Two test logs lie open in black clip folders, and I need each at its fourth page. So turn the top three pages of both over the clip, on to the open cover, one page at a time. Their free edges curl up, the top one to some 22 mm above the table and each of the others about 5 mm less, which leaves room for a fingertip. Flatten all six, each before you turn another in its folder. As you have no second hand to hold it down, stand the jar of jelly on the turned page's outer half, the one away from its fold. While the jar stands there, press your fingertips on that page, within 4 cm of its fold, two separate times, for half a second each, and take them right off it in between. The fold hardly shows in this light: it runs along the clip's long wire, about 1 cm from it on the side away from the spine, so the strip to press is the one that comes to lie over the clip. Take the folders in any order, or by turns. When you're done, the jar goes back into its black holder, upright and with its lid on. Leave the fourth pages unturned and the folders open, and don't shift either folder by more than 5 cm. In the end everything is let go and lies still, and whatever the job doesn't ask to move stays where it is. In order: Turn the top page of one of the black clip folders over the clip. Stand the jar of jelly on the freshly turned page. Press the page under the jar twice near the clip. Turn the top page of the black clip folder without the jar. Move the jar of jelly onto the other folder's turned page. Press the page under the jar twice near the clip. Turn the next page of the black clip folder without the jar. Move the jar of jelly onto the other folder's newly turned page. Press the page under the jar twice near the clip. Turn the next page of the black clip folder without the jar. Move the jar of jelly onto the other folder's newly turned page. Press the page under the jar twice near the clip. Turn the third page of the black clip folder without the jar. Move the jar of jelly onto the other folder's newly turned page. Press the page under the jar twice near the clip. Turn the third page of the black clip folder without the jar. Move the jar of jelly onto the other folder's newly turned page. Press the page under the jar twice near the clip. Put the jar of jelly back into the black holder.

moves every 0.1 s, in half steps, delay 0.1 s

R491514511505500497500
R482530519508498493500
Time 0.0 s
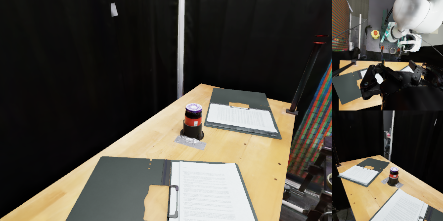C530 R646515373506594465448473419088e705453299

R471550533514496488500
R464566546521496483500
R459574552523496480500
R458576554524498478500
R458574554524498478500
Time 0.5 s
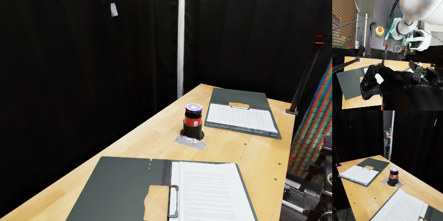C530 R640525379512596474449483415088e702451302

R460572555523498480500
R460572555523498480500
R461572556523498480500
R461572556526498480500
R460572555526496480500
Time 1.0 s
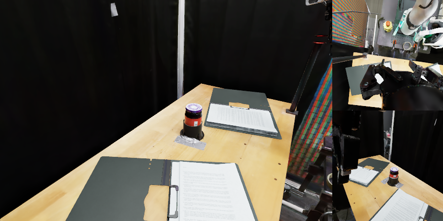C530 R632538388523597488451501413088e693447308

R458572554525496481500
R458572554525498481500
R457572555525498481500
R455574554525498481500
R454574553524498483500
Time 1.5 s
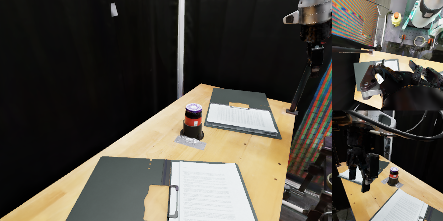C530 R625551397534594503455519413088e681444316

R454574553524498483500
R453574554524498483500
R448572556524498483500
R446572557524498483500
R443572557524498483500
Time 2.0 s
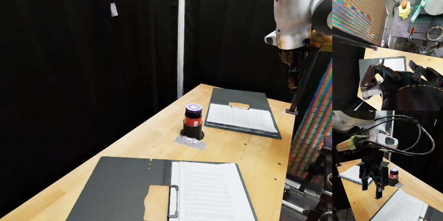C530 R619564403542590515459533415088e669444325

R441574556522498484500
R441576556522498484500
R441578556522498484500
R440578554522498484500
R438580553522496484500
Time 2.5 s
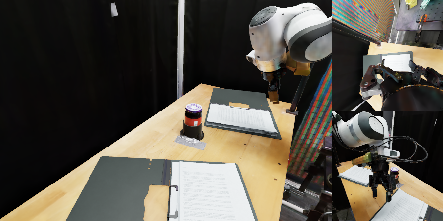C530 R611579411551581528466549420088e651449337

R441576550521496486500
R452558541517498491500
R458550538516500492500
R463538537515500494500
R466532534515500494500
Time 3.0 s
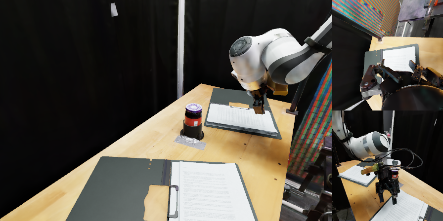C530 R603591416556574537472559424088e637457345

R471526531513500493500
R477520526511500493500
R482514524511500493500
R484510523511500493500
R486508522511502493500
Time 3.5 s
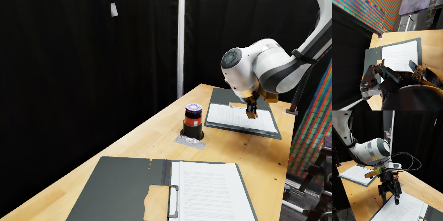C530 R599597419557571540475562426088e630462348

R486510522511502493500
R486510522511502496500
R488508521511500496500
R494502518508500496500
R495498516508502496500
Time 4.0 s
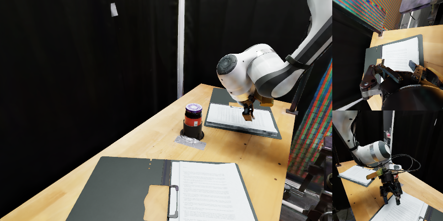C530 R598599420558569542476564427088e627465349

R496494515507502498500
R496492515507502498500
R497492513507502498500
R497494510505500497500
R498498506
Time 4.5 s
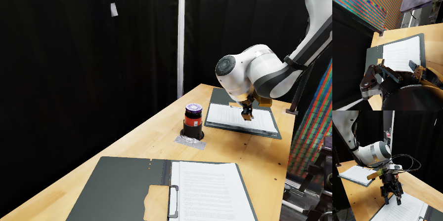C530 R597599422559568543476566429088e627466350

hold
hold
hold
hold
hold
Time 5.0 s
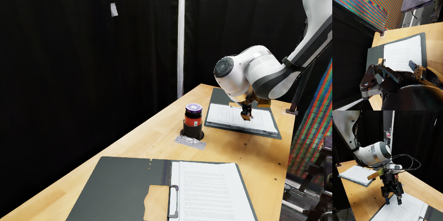C530 R597599422560567544477567430088e626466350

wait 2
R497500495
R496504489
R494504488
R492508484
R492510481
R495510481
R494512478
R494512478
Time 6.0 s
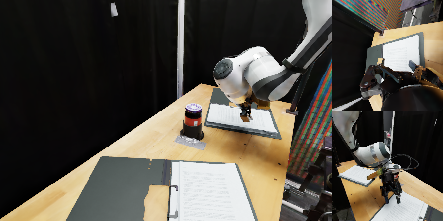C530 R596600421559567545478567430088e625467349

R494512478
R493512477
R493512474
R494512475
R494512475
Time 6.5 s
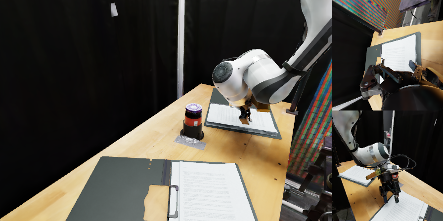C530 R594601418559566546478568430088e624467348

R494514475
R494514475
R494516478
R494518478
R496518479496504502500
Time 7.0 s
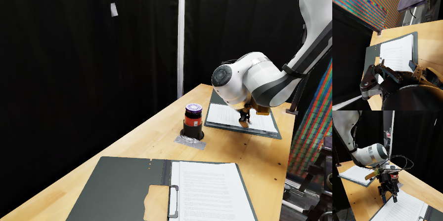C530 R593603416559566546479568430088e623468348

R496522482496506502500
R497524485496504502500
R495524486496504502500
R494526488
R491528488498504503500
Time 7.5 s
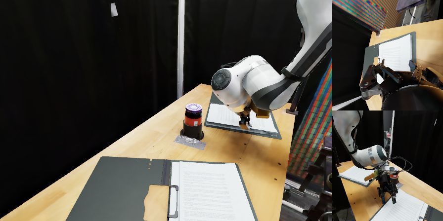C530 R594605415560566546479568430088e621470349

R491526488498504503500
R493526489496504505500
R493526489496502505500
R492526491496502505500
R492528491496502505500
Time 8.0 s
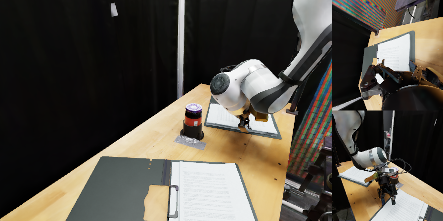C530 R594608415561565546479569431088e620471349

R491528493496502505500
R491530493496502505500
R491530493496502505500
R491530493496500505500
R491530493495500506500
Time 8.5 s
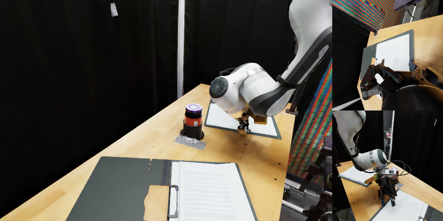C530 R594611415561565545479569431088e618473350

R491534493495500506500
R492538494495502506500
R492542494497502508500
R492544494497502508500
R500500500500500500500
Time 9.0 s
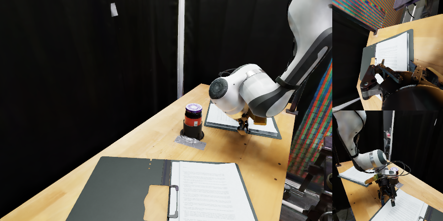C530 R594611415561565545479569430088e618474350

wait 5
R505496494499500502500
R508492486498502503500
R511486486496502505500
R514480483497502508500
R514482483497502508500
R514484483495502506500
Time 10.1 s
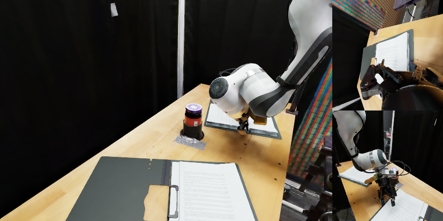C530 R594611415561565546479569431088e618473350

R512490484495502506500
R511494486496502505500
R511496486496502505500
R510496485496502505500
R507496488496502505500
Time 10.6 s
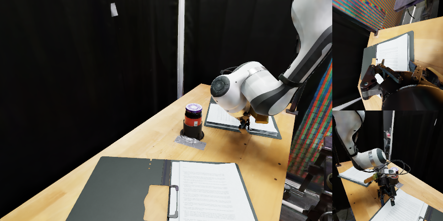C530 R595609414561565545478569431088e619472349

R505496491496502505500
R502498494
hold
hold
R498504499
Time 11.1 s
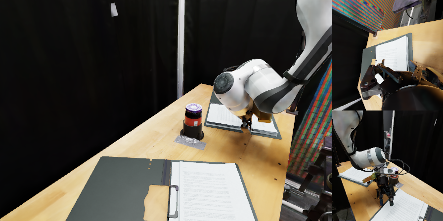C530 R596608413560567544476567430088e621470349

R497504500
R497504500
R497504500
R497504500
R497504500
R497504500
R497504500
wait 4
R498500503
R498500503
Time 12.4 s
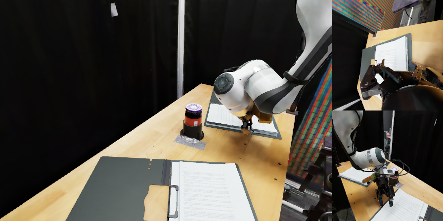C530 R596609412560567544476567430088e621470349

R498500503
hold
hold
hold
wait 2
R500498500500500500460
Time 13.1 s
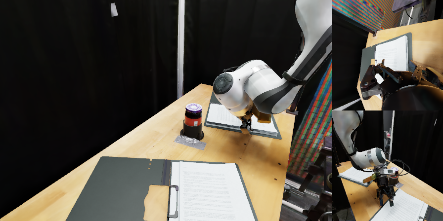C530 R595609413560567544476567430088e621470349

R500498500500500500460
R500498500500500500460
R500498500500500500460
R503498502500500500460
R505496504500500500460
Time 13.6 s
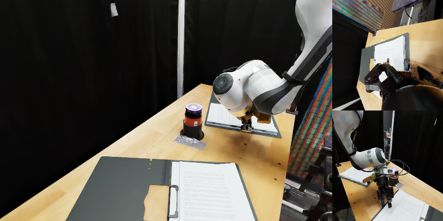C530 R595609412559567544476567429053e621470349

R505496504500500500460
R505496504500500500462
R503496502500500500471
R502496501500500500480
R502496501500500500489
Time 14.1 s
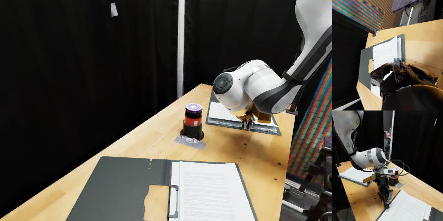C530 R595609412560567543476567429007e621470349

hold
hold
hold
hold
hold
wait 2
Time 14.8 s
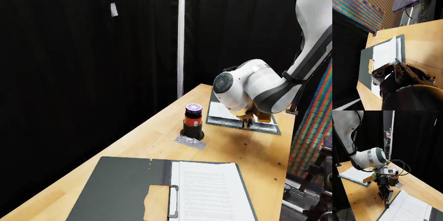C530 R595609413560568543476567429001e621470349

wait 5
R500500497500500500540
R500500497500500500540
R500500497500498500540
R500500497500498500540
R500500497500498500540
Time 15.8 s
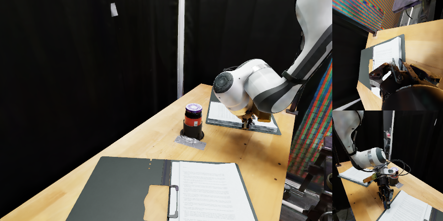C530 R596609413560567543476567429025e621470349

R500500497500500500540
R500500497502500501540
R498500499502500501540
R498500499502500501532
R500500500502500501524
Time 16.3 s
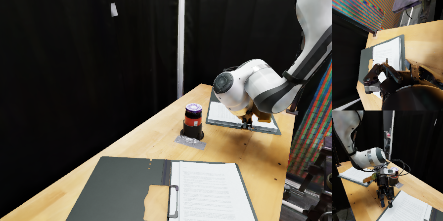C530 R596609413560567543476567429069e621470349

R500502500502500501515
R499502502502500501507
hold
hold
hold
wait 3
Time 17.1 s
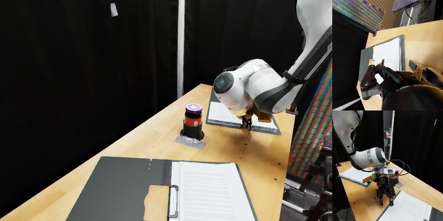C530 R595609412559568544476567429088e621470349

hold
R505500509501500498460
R509498517501500498460
R513496523501500498473
R513496525500498500483
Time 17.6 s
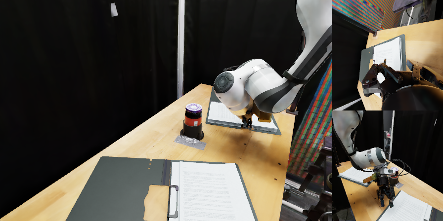C530 R596608414560567544476567430071e621470349

R511498519498498499492
R509500517497498500530
R510500516497498500530
R511500519496498499529
R510504516496498499520
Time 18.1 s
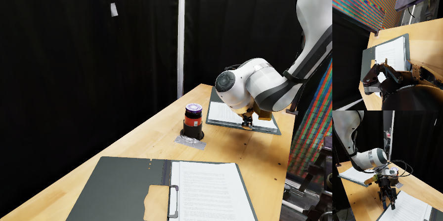C530 R598608417559567545476568431073e622470349

R507510513496498499511
R505512509
R504512508
R502510507
R501510506
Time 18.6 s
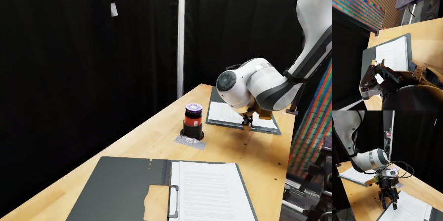C530 R599609418559567545476568431088e622470350

R501510506
R501510506
R501510506
R499508504
R496506502
R494502501
R492500501
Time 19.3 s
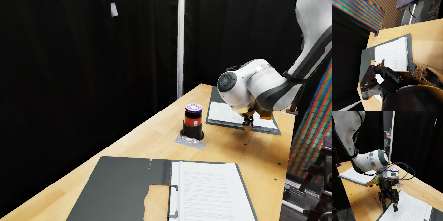C530 R600610419559567544477567429088e622470351

R493498502
hold
hold
hold
hold
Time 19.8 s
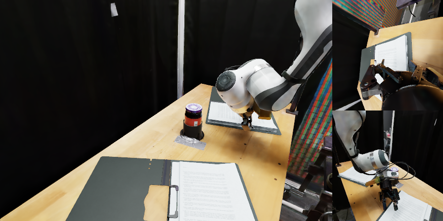C530 R599610419559568544477567429088e622471351

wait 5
R501498498501502498460
R501498498500502500460
R501500498500502500460
R501500498500500500460
R501502498500500500460
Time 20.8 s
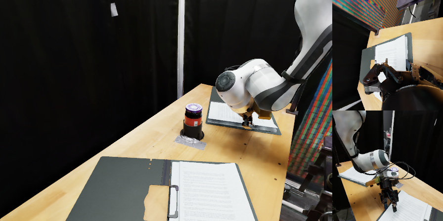C530 R599610419559567544477567429062e622471351

R501502498500500500460
R501502498500500500460
R501500498500500500462
R501500498500500500471
R501500498500500500480
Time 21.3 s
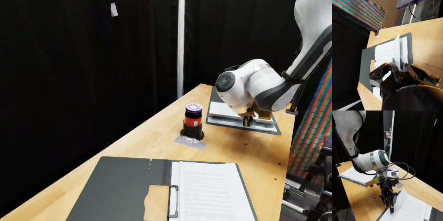C530 R599610419559567544477567429016e622471351

R501500498500500500489
hold
hold
hold
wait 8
R500500497500500500540
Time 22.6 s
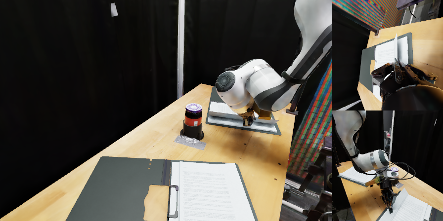C530 R599610419560567544477567429003e622471351

R500500497500500500540
R498500499500500500540
R500500500500502500540
R499500502500502500540
R499500502500502500540
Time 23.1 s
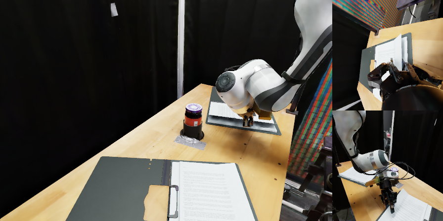C530 R599610419560567544477567429037e622471351

R499500502500502500540
R499498502500502500539
R500498503500500500530
R500498503502500501521
R499498504502500501513
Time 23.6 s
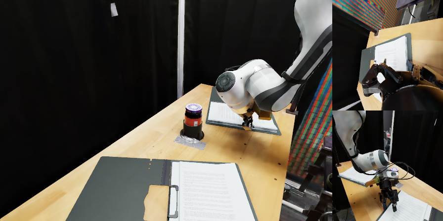C530 R599610418560567544477567429080e622471351

hold
hold
hold
hold
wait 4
R498496499500500500460
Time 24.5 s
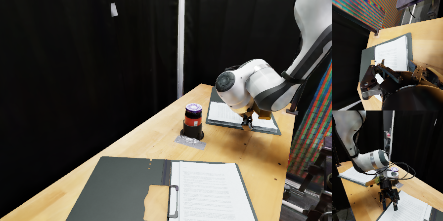C530 R599610419560567544477567429088e622471351

R500494497500500500460
R501490496500500500471
R502486494500500500480
R502486494500500500522
R505484494500500500531
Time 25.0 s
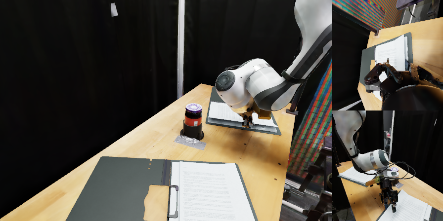C530 R599609419559567544476567430056e622471351

R508494493498500499533
R509502495498500499525
R511502493498500499516
R511502493498500499508
R511504493
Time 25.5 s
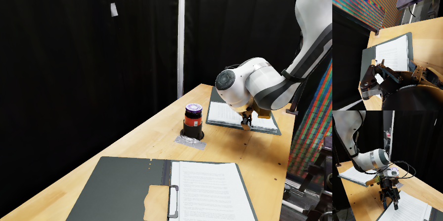C530 R598609419559567544476567430088e622470351

R511502493
R509502492
R508502493
R505500497
hold
